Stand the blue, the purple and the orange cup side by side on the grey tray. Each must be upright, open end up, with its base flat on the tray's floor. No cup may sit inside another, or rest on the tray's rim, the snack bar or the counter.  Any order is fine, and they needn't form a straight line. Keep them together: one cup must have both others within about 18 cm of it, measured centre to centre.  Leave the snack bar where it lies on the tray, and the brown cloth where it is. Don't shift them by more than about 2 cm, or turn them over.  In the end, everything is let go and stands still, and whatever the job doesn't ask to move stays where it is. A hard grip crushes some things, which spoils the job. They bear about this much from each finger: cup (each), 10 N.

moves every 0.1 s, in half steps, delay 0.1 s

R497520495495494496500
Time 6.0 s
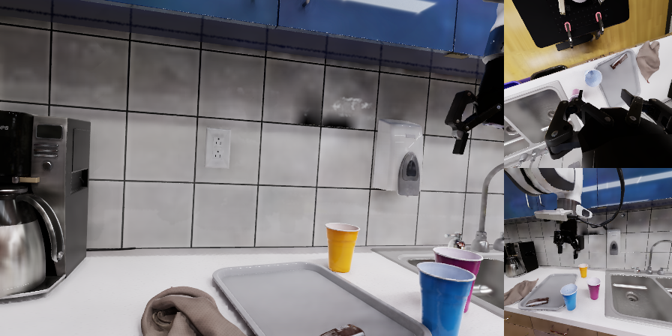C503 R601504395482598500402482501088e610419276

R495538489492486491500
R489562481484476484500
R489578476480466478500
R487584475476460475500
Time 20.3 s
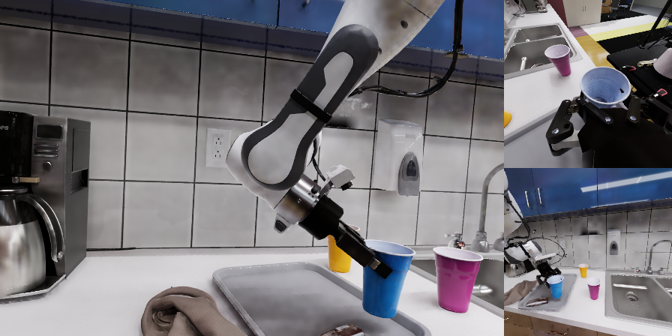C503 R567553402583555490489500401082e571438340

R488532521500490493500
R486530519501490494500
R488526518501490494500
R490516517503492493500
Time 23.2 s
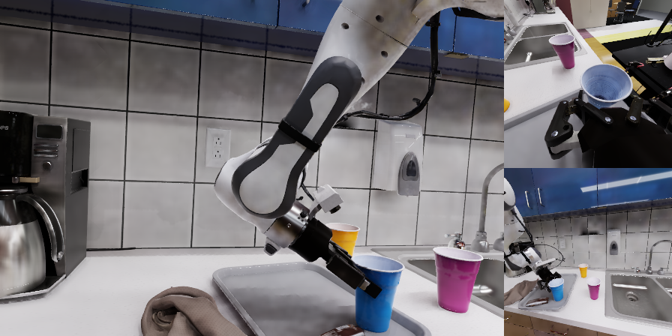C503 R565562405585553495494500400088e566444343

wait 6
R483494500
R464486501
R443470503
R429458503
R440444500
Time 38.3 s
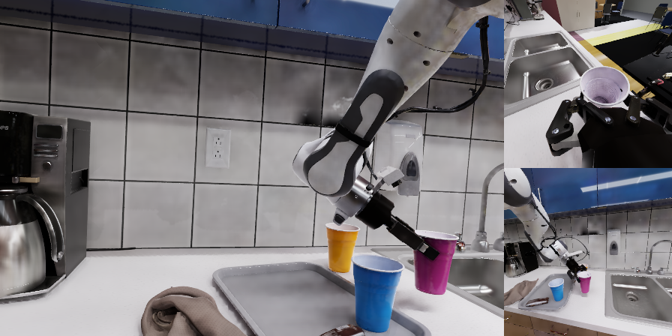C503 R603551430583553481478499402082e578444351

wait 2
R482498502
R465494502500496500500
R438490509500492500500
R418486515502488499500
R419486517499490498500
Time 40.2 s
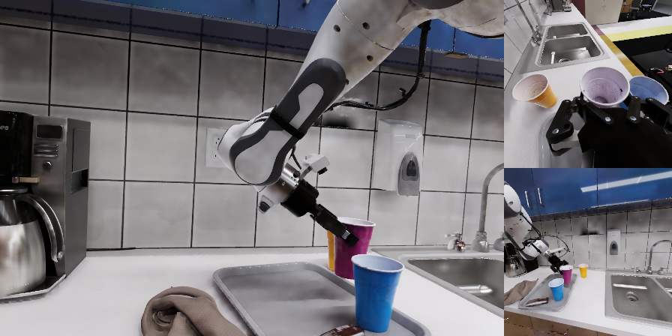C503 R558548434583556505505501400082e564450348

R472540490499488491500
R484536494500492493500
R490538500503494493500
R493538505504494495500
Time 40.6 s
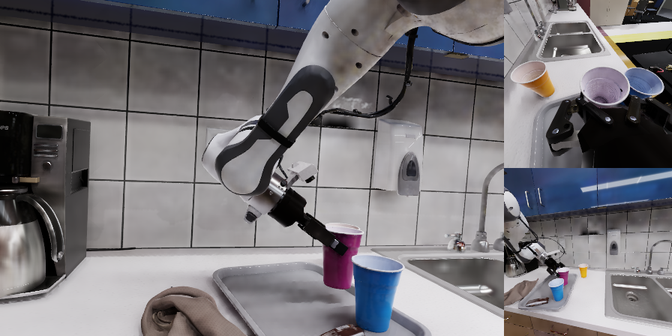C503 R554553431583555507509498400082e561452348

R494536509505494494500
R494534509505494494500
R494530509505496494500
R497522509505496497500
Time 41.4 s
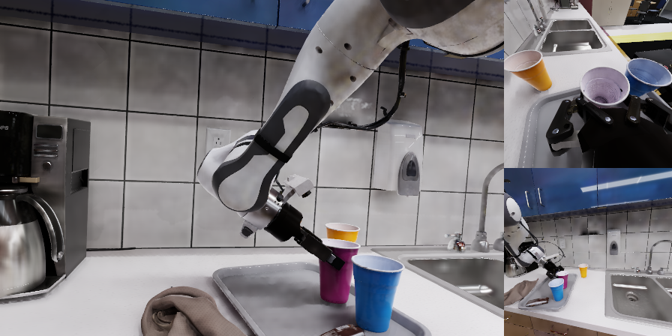C503 R553560431583555508511498401082e559455349

R499520513507498495500
R499514513505498497500
R497510514505498497500
R497506514505498497500
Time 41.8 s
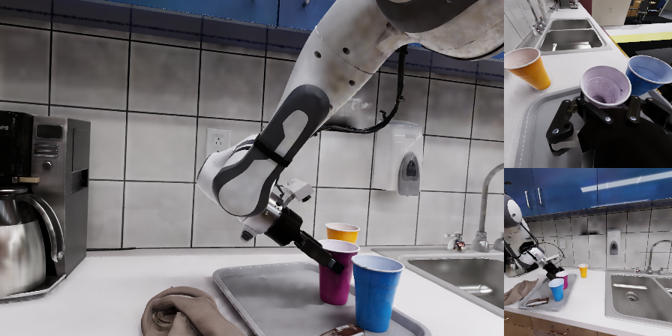C503 R553561430583555508511498401082e559456349

R497506514505498497500
R497506514505498497500
R498506511
R498506508
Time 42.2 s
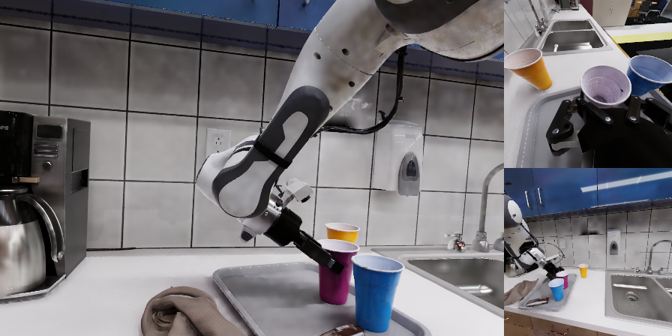C503 R552562431584554510512499401082e559456349

R502504506
R504500502
R504498499
R503496498
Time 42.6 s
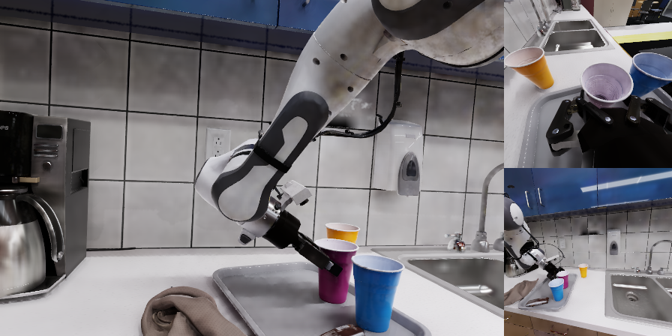C503 R552563433584554510512500401082e559458350

R502494496
R499496496
R501498497
hold
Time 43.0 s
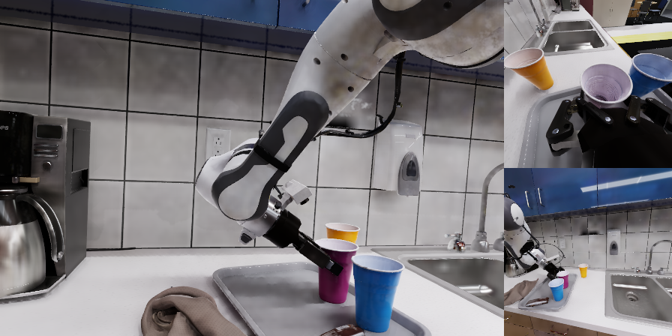C503 R553562432584553510512500401082e559458350

hold
hold
R500498500500498500506
R500498500500498500506
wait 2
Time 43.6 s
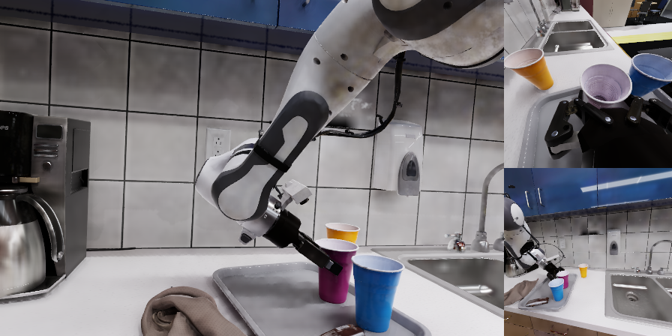C503 R553562432584553510512500401088e559458350

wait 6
R479492495
R459486494
R436474498
R419464505
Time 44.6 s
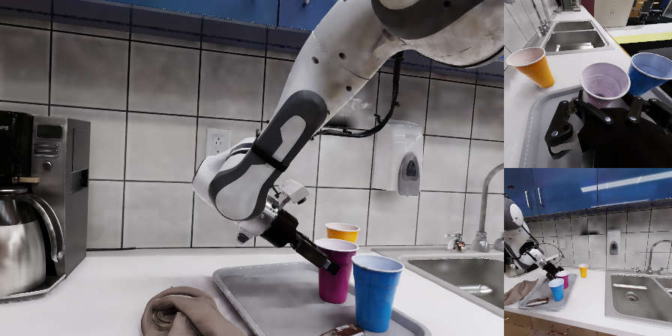C503 R549561432584553512514501401088e557458349

R432470508
R436484530497502499500
R440500551494498499500
R448508555494498499500
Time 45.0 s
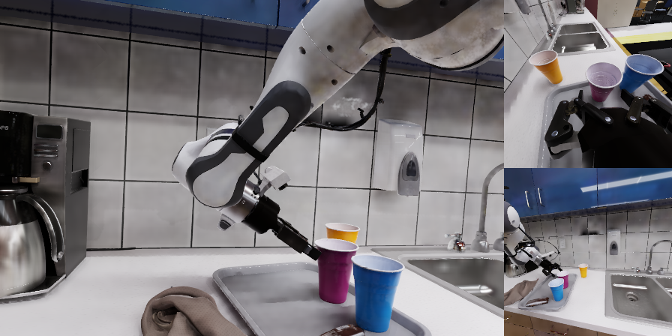C503 R539555435583553515517502401088e554461349

R458510573494494499500
R465510587496488498500
R475506580498488497500
R496502585498486497500
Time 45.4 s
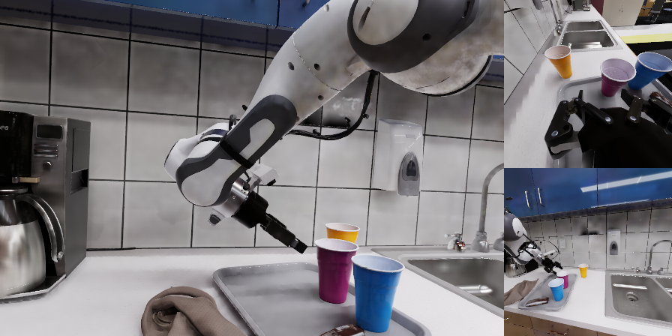C503 R534555444582554519522501402088e552468351

R514500590498482497500
R522500589499480498500
R537500589500478500500
R550500587498478501500
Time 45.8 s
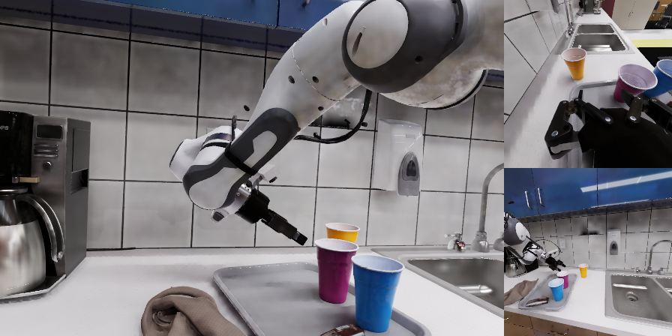C503 R536553456581552527531501405088e553471353

R561500582498476501500
R554500560496482501500
R552500547496484501500
R545502537496486501500
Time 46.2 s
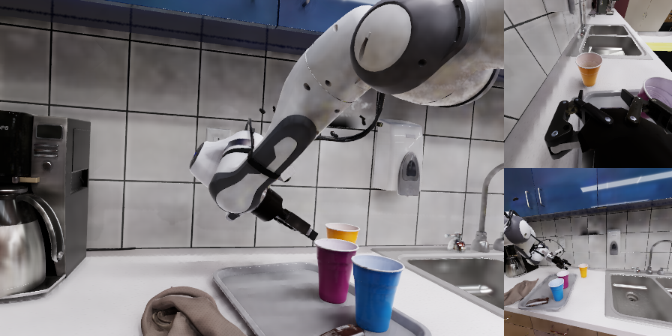C503 R544553467578552534540501408088e556470356

R542504532498486501500
R539506529498488501500
R535504522497490502500
R530506516497492502500
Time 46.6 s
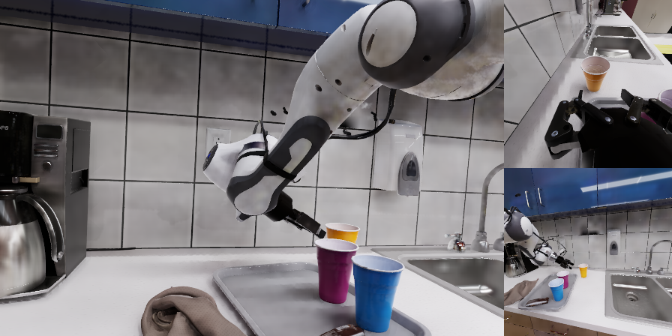C503 R549554472576552539545501411088e559468357

R525508512497494502500
R521510510498494501500
R520512511498494501500
R520514511
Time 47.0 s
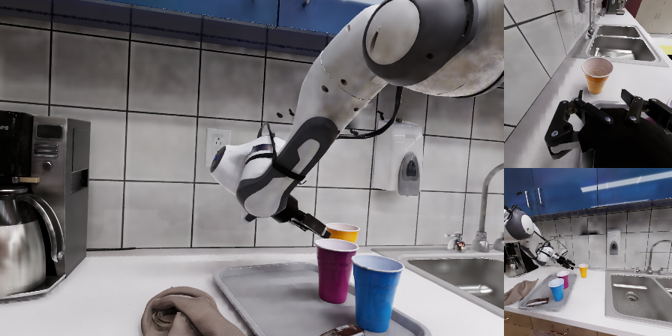C503 R551555474575552540547500412088e560467357

R520514511
R517510508
R515506507
R509504506
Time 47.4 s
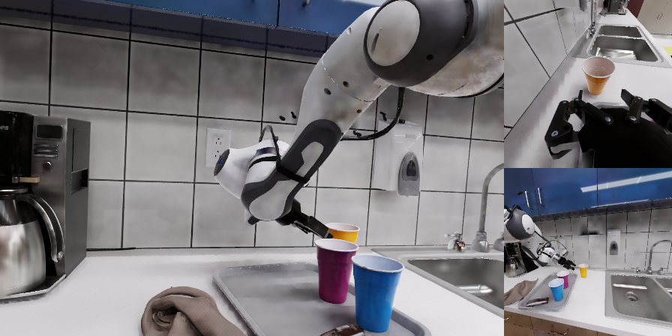C503 R552557474575552541548500412088e561467358

R508504504
R508502504
R508502504
R508502504
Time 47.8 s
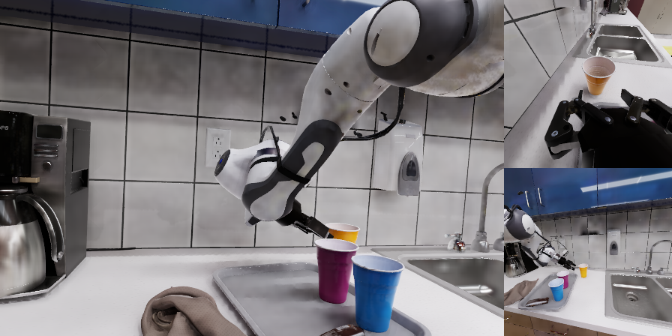C503 R553557475574553541548500412088e561467358

R507500503
hold
hold
hold
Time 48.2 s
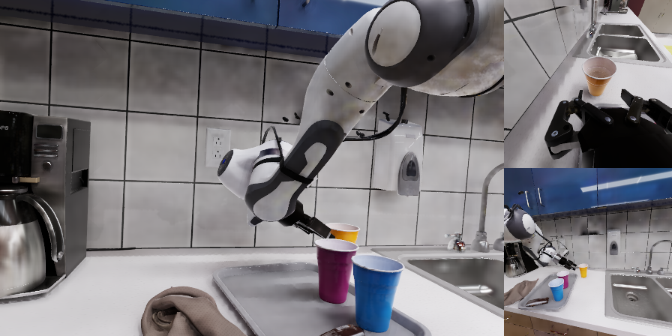C503 R554557475574553541548500413088e562467358

hold
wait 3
R515510507
R531518517
R548528528
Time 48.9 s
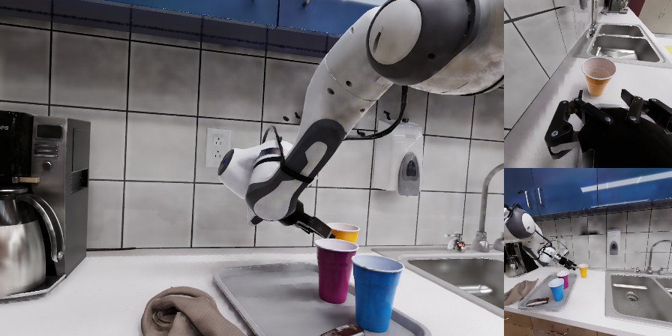C503 R555558476574553541549500413088e562466358

R554530533
R550530534
R533526526
R523522523
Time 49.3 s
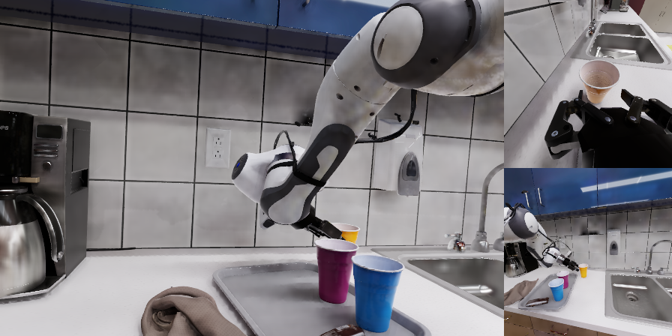C503 R563560479574554541548500412088e565467360

R518520522
R518518522
R518518522
R518518522
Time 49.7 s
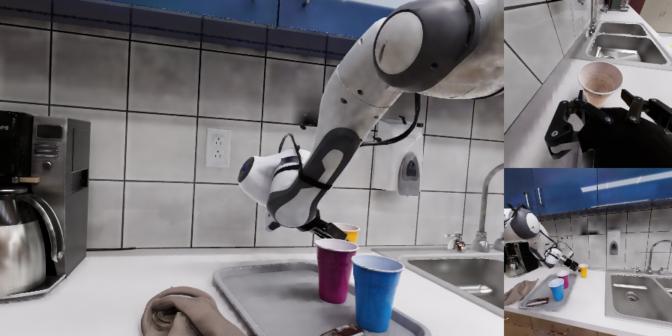C503 R566562480574554541548500412088e566467361

R515516521
R515516521
R515514521
R511514519
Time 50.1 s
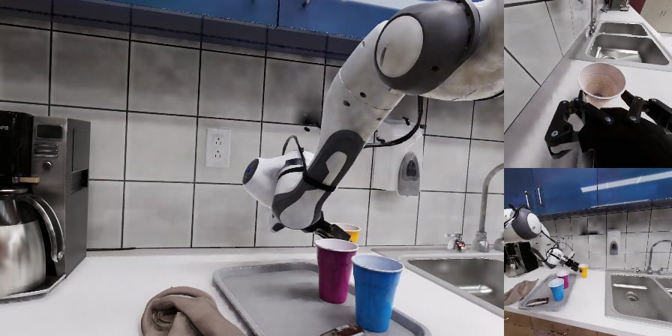C503 R568562481574554541548500412088e567468361

R505512518
R501512516
R500510514
R499510516
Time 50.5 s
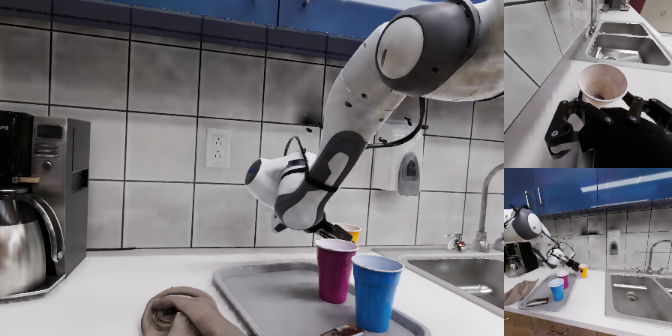C503 R569563482574554541548500412088e567468362

R499510516
R499510516
R499508513
R500504510
R499500506
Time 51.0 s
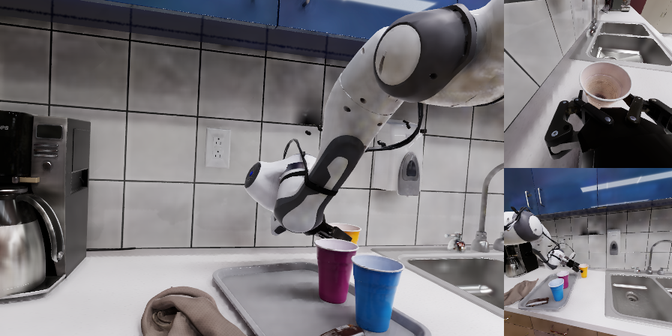C503 R569564483574553541549500413088e567470362

R499498503
hold
hold
R501498497
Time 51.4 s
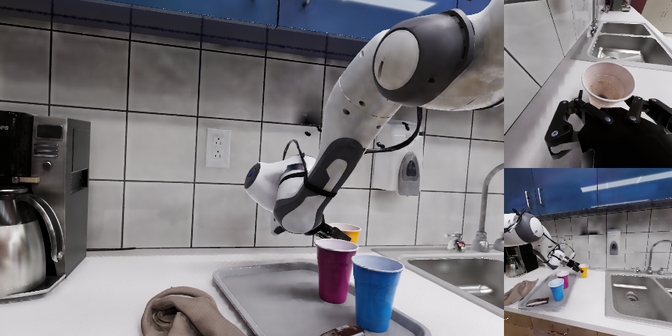C503 R569564484574553541549500413088e567471363

R502498496
R502498496
R502498496
R502498496
R502498496
R502498496
R499498496
R499498496
R499498496
R499498496
R499498496
R499498496499500498494
R499498496499500498494
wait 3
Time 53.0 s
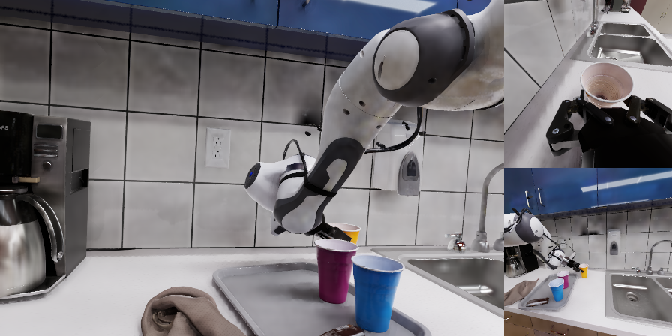C503 R569564484574553541549500413082e567471363

hold
hold
hold
hold
hold
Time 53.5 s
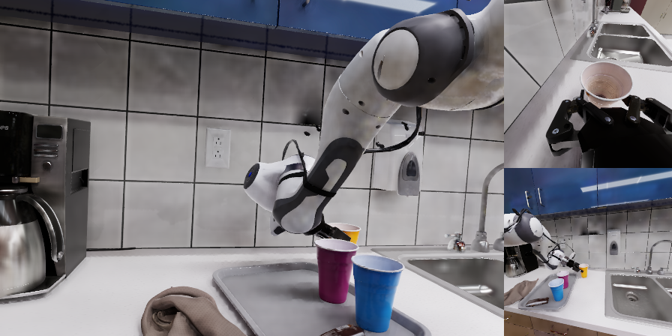C503 R569564484574553541549499413082e567470363

R502490499
R502480499
R498458497
R495440493
R489434488
R483436483
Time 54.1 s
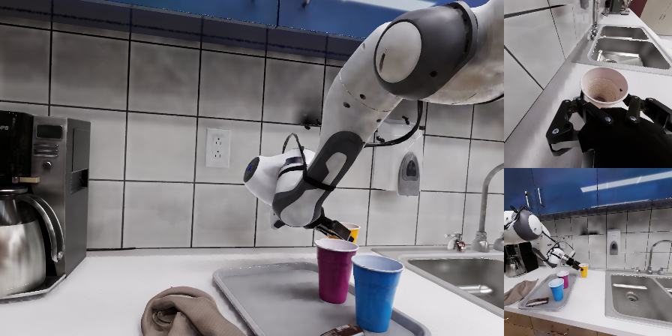C503 R568557484575552542549500413082e567468361

R486460480
R491482484
R498498487
R502506492
